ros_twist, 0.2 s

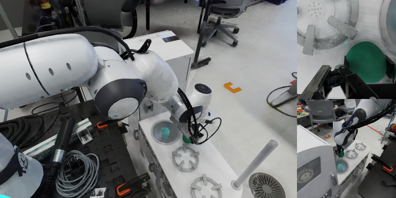R 673 89 32, -2 -1 -100, -20 98 0, 56. Camera 281 -330 874, 26 65 -72, 93 -37 0

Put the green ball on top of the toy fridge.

twist: {linear: {x: 0.000, y: 0.038, z: 0.270}, angular: {x: -0.02, y: 0.01, z: 0.08}}
gripper: {position: 0.016}
